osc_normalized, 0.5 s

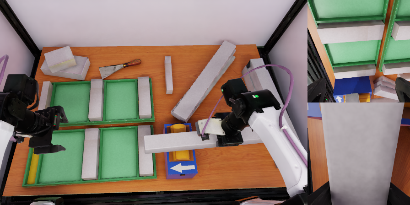R 237 -227 162, -3 14 -99, 99 11 -2, 49. L 217 264 231, 10 -28 -96, 99 5 9, 79. Camera -6 1 870, 47 -2 -88, 0 -100 2

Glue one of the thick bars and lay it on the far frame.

[-0.019, 0.398, 0.001, -0.068, 0.007, 0.008, 0.03, 0.000, 0.000, 0.000, 0.000, 0.000, 0.000, -0.80]
